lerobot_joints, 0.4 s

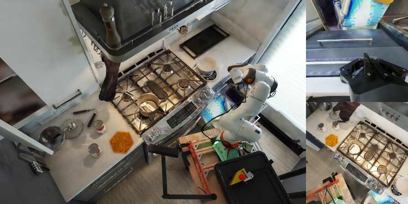R joints -46 57 16 -100 38 164 -98, 585 -330 -87, 39 17 -91, -39 92 1, 0. Camera -321 627 1531, 47 -11 -88, -24 -97 0
{"j1.pos": -46.4, "j2.pos": 56.8, "j3.pos": 16.3, "j4.pos": -99.8, "j5.pos": 38.1, "j6.pos": 164.2, "j7.pos": -98.3, "grip.pos": 0}

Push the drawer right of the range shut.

{"j1.pos": -44.4, "j2.pos": 58.2, "j3.pos": 15.4, "j4.pos": -97.1, "j5.pos": 37.5, "j6.pos": 164.3, "j7.pos": -96.4, "grip.pos": 0}
